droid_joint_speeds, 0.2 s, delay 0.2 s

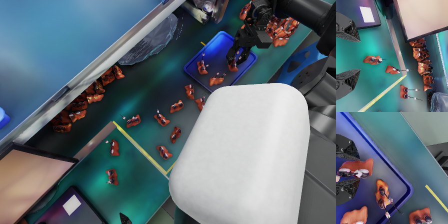R joints -9 -74 21 -60 19 -76 64, 244 -504 68, -14 30 -94, 68 73 13, 37. L joints 102 19 38 -155 26 4 -9, 166 317 174, 73 -19 -66, -33 -94 -10, 55. Camera 158 52 860, 18 -19 -96, -73 -69 0

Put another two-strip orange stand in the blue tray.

[-0.09, 0.14, -0.02, 0.15, 0.19, -0.08, -0.04, 0.76, 0.00, 0.01, 0.00, 0.00, 0.00, -0.01, 0.01, 0.40]
